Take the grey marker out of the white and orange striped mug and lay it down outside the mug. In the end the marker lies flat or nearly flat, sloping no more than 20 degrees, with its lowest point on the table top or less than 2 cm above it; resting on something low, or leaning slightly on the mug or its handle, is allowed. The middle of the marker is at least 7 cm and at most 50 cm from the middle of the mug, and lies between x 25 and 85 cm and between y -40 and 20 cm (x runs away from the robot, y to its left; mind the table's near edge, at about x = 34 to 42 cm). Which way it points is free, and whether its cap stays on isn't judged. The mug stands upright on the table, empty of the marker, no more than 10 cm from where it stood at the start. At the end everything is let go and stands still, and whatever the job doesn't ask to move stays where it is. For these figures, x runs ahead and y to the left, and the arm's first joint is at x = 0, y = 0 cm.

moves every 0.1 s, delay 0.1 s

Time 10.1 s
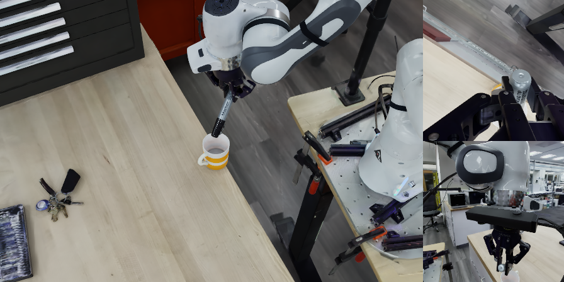C554 R511753468509598515585500447021e605626439

R500503496
R500501497
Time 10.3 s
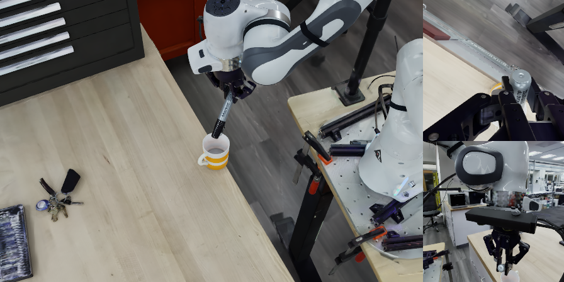C554 R511754468509599514585500447021e605626439

hold
hold
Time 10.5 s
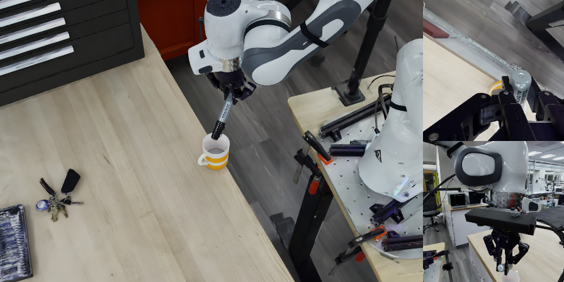C554 R511754467508599513584500446021e605626439

hold
hold
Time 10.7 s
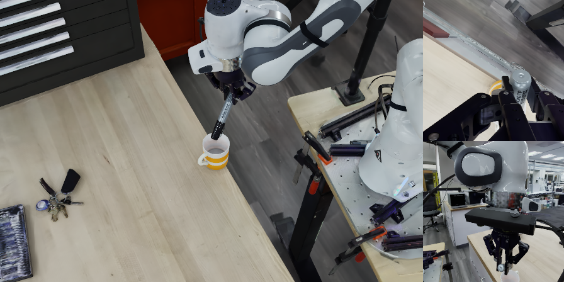C554 R511754467508599513584500446021e605626439

hold
hold
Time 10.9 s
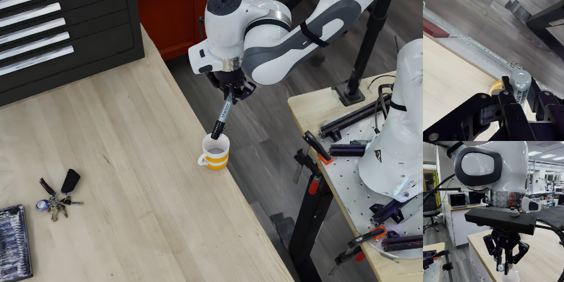C554 R511754467508599513584500446021e605625439

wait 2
R486502495497500502490
R471503490494500503490
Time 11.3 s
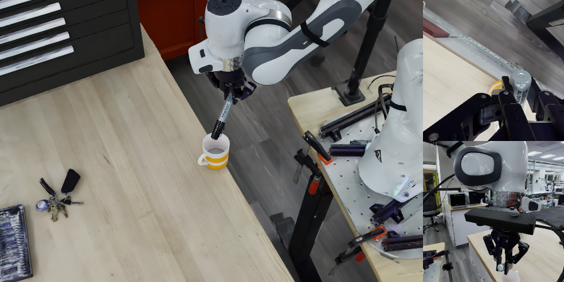C554 R511753467507599512584500446021e605625439

R471503491494500503490
R462507490494500503490
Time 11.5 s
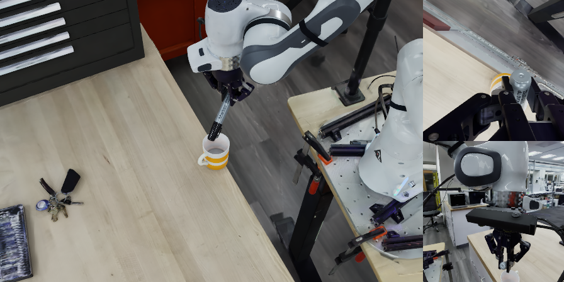C554 R508753465504600508584501446021e604626439

R455512489493500503490
R448515486492500504490
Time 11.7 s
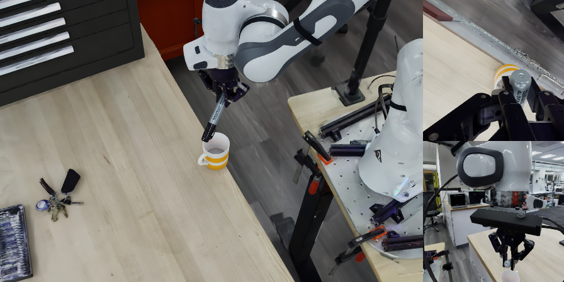C554 R503753463501600504584501446021e602626439

R457515490494500502490
R456519490494499502490
